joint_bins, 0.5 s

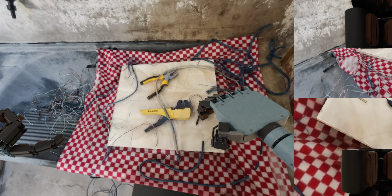R joints 4 96 -42 -92 6 53 129, 409 -110 148, -39 -1 -92, -92 -10 39, 78, tips -75 -63 116, -93 -150 119, -73 -169 115, -14 -81 61, 5 -92 53. L joints -93 -51 -126 80 -104 -131 -16, 362 428 205, 93 2 -35, 2 -100 -2, 147, tips -81 47 121, -118 210 87, -92 222 82, -12 82 61, 8 92 53. Camera 292 -9 604, 39 21 -90, 16 -97 -16

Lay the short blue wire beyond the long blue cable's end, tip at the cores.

143 148 132 157 190 115 109 141 128 128 128 128 128 128 128 128 128 128 128 128 128 128 128 128 128 128 128 128 128 128 254 128 128 128 128 128 128 128 128 128 128 128 128 128 128 128
